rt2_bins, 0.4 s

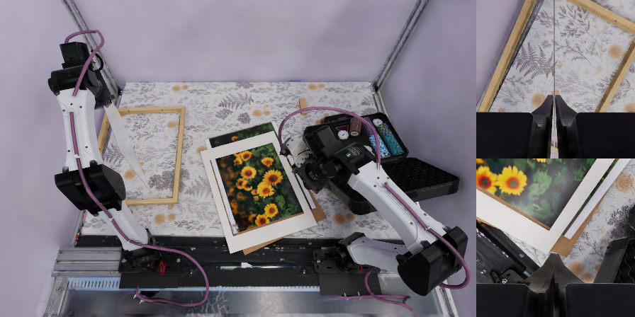R 190 -177 166, 27 32 -91, 77 -64 0, 0. L 411 438 290, 57 30 -76, 47 -88 0, 3. Camera -176 8 954, 50 2 -86, 1 -100 -2

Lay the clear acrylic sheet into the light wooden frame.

0 128 128 128 128 128 128 255 127 129 138 128 127 128 255
